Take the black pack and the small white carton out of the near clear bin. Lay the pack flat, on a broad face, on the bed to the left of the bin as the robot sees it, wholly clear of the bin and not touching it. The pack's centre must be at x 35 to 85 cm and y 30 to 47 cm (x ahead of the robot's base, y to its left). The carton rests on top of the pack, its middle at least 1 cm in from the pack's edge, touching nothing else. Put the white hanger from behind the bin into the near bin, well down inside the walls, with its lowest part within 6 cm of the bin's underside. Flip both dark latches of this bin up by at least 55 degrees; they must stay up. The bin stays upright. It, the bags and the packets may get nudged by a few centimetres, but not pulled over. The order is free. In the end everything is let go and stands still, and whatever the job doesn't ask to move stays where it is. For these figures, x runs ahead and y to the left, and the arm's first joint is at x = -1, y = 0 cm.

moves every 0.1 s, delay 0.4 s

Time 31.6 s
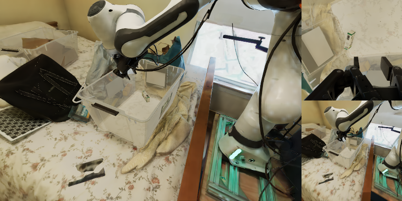C539 R483594417525588540431545443041e577495367

R508520522490509507500
R508525525492507506500
R507529526493504505500
R507533527494503504500
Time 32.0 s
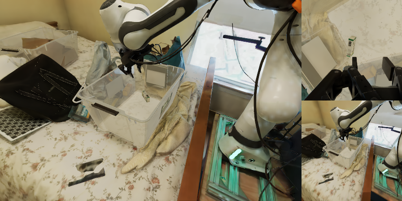C539 R488597425525593528422537449046e578495371

R504526520495502504500
R504529519496502504500
R503531519496501504500
R504536522496502504500
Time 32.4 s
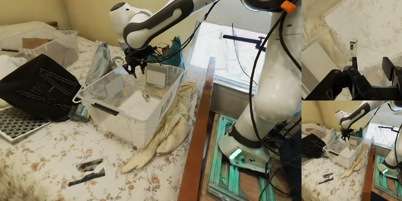C539 R492604434524595520417531454046e578497375

R502529518496501504500
R502533518496501504500
R501535518496501504500
R501539520497502504500
